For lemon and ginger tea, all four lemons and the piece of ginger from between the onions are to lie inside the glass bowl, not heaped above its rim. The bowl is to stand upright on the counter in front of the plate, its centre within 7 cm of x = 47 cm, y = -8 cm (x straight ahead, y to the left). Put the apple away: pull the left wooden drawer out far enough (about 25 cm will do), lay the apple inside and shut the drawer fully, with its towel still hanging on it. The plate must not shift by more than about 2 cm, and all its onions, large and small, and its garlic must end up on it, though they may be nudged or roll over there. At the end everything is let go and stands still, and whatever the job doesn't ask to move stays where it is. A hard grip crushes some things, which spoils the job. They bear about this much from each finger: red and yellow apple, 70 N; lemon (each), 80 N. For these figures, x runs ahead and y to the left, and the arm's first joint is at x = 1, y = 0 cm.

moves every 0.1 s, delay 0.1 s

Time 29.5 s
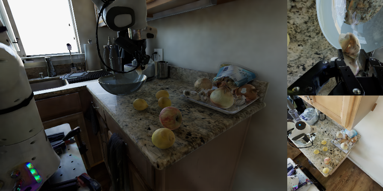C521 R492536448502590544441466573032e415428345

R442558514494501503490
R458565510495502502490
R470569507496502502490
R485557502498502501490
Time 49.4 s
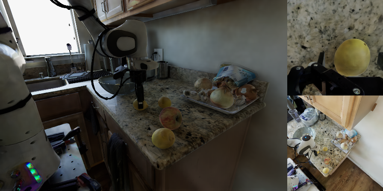C521 R492571397500600500489500599087e420429345

R499498499500500500460
R499498499500500500460
R499498499500500500460
R498499499500500500460
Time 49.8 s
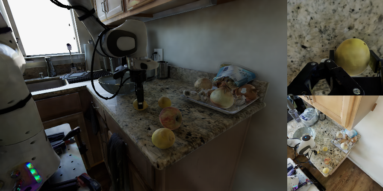C521 R492571397500600500489500599052e420429345

R498488500500500500460
R498476502500500500460
R495452513501502500460
R492431524503504500490
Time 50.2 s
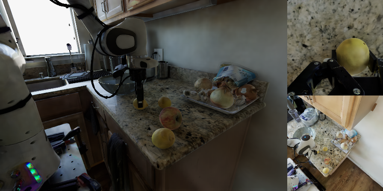C521 R492568397501600500489500599052e417428343

R488419541505507499490
R484415553507510499490
R479427567509511499490
R477440577509512500490
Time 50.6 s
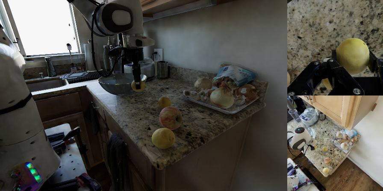C521 R490544410505600505497495600052e406427337

R478468586509512501490
R480491591509512502490
R486526586508511502490
R493553582509511502490
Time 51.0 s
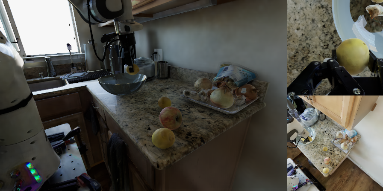C521 R482535432510599513508486599052e405428340

R499571564507509503490
R503579548505507503490
R506565533503504503490
R506550524502502503490
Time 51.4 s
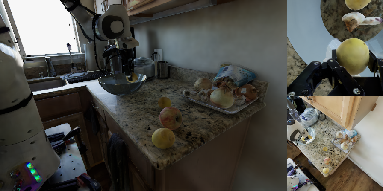C521 R481552444511598517515481597052e415429349

R504529519
R504514516
R504506514501501501518
R504504512501501500518
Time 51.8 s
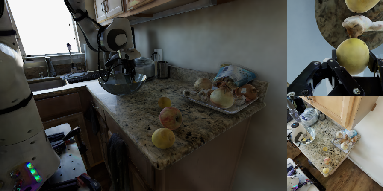C521 R481562447509598518516481597052e423431355

R503504511501501500518
R503505510501500501512
R502505510
R502505509
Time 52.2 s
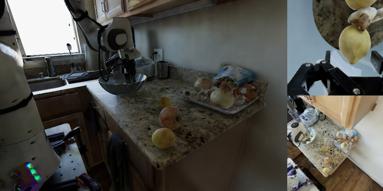C521 R482561447510598518516481597069e424431356

R502506509
R501506508
R501505507
R501504504
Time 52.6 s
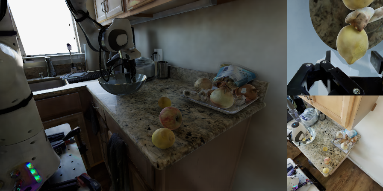C521 R482562449509598518516481597069e425432357

R500501502
hold
hold
R499498499
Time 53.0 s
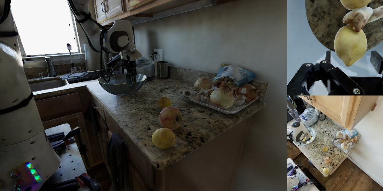C521 R482563450508598518517480597069e426432358

R499498499
R500498498
R500498498
R500498498
R500498498
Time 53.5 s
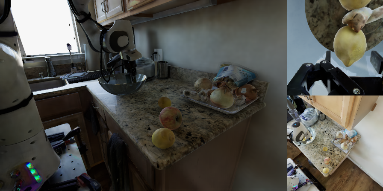C521 R482563450508598519517480597069e426432358

R500498498
R499485495
R499472492
R506448481496499501500
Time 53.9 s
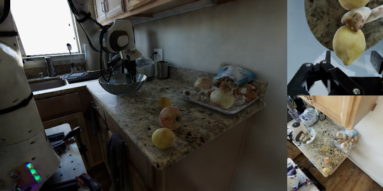C521 R483561450509598520517479596069e424432356

R511430469492497502500
R528430451490495503519
R541439438489494504519
R552469426489493504517
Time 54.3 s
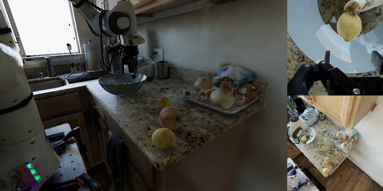C521 R489541440507599513512486598080e417429349

R557496422489493505508
R558521422490492505500
R558535424490492504500
R554541431491493503500
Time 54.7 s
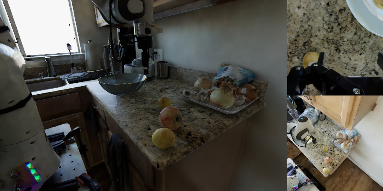C521 R506540417503600507506493600088e418428345

R550542438492494503500
R540534455495495502500
R532526468496496500500
R522516483497498499500
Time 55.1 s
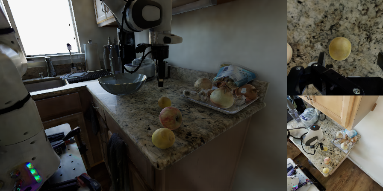C521 R518550400499600502501498600088e425430346

R514509492497498499500
R509505497
R508504498
R507505497
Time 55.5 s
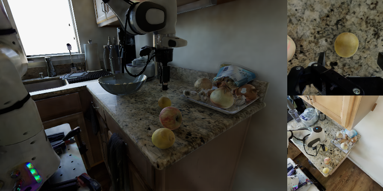C521 R520551399500600502500498600088e427430346

R507505497
R506505498
R505504499
R503503500
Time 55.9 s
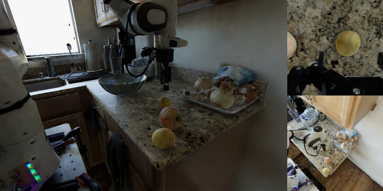C521 R521552398500600500498500600088e428431347

hold
hold
hold
R499498500
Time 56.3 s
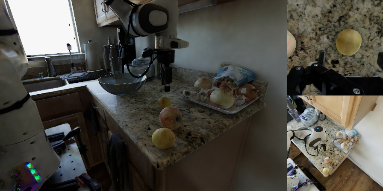C521 R522553399500600500499500600088e429431347

R499499499
R499499499
R499499499
R498499499
R498499499
R498499499
R497510501
R495522503
R495539503
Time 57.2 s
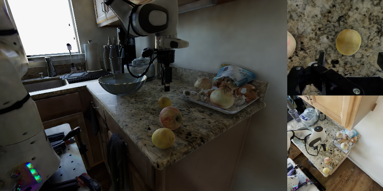C521 R521554399500600500500500600088e431431348

R496554503
R498553502
R499546502
R500529502
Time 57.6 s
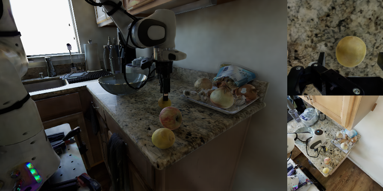C521 R520567399500600500500500600088e435433350

R501515503
R501506502
R501502502
R500501502
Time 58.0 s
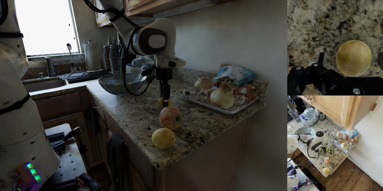C521 R520571399500600500499500600088e438435352

R500501502
R500502502
R500502502
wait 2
R500502499
R501501498
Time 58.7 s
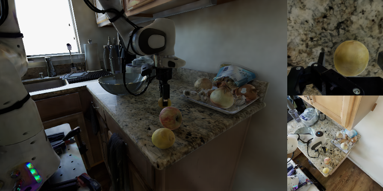C521 R520571400500600500499500600088e438435352

hold
hold
hold
hold
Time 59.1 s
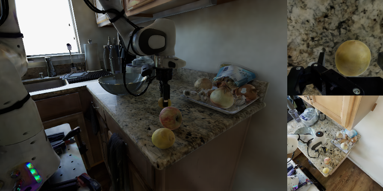C521 R520571399500600500500500600088e438435352

hold
R500500500500500500460
R500500500500500500460
R500500500500500500460
R500499500500500500460
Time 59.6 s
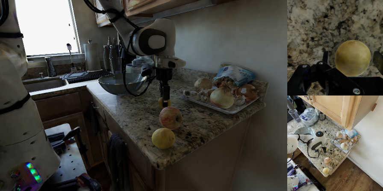C521 R520571400500600500500500600068e438435352

R500499500500500500460
R500499500500500500460
R498487503500500500460
R496475505500500500460
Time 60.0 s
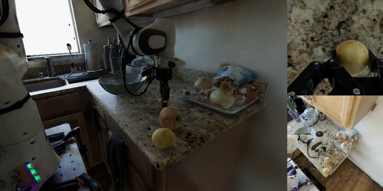C521 R521571400500600500500500600052e437434352

R485454520501498500460
R473435532502497499490
R460426546503495499490
R449424555504494499490
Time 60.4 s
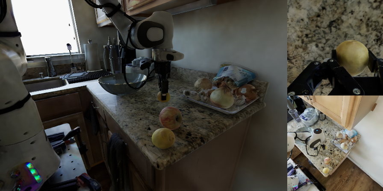C521 R518559408503600501496499600052e431432350

R442433560504492499490
R439442562504492499490
R437455564505491499490
R437464566505491499490
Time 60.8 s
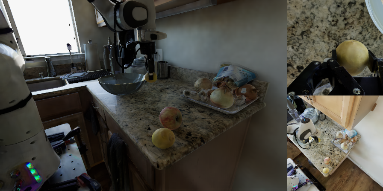C521 R502542428507600506486495599052e420429348

R436477567505491499490
R436486568505491499490
R437500568505492499490
R439511569505492499490
